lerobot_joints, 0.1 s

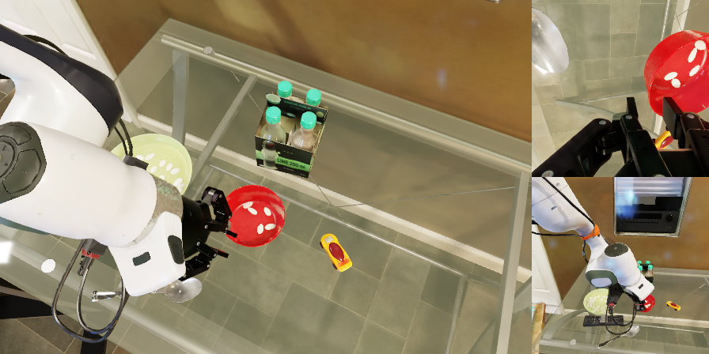R joints -6 16 6 -139 28 179 2, 581 -27 89, 39 5 -92, 46 86 24, 30. Camera 639 -186 633, 3 45 -89, 100 -7 0
{"j1.pos": -6.0, "j2.pos": 16.2, "j3.pos": 6.3, "j4.pos": -139.2, "j5.pos": 27.8, "j6.pos": 178.6, "j7.pos": 2.4, "grip.pos": 35}

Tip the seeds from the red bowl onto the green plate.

{"j1.pos": -6.1, "j2.pos": 18.8, "j3.pos": 6.8, "j4.pos": -136.7, "j5.pos": 28.6, "j6.pos": 178.9, "j7.pos": 3.5, "grip.pos": 34}
